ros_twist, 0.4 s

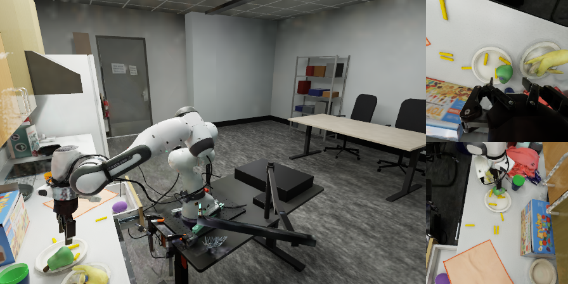R 626 60 116, 16 -4 -99, -5 100 -5, 81. Camera 701 971 716, -63 -72 -30, -75 66 0

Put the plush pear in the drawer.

twist: {linear: {x: 0.000, y: -0.002, z: -0.001}, angular: {x: 0.00, y: 0.00, z: 0.00}}
gripper: {position: 0.080}
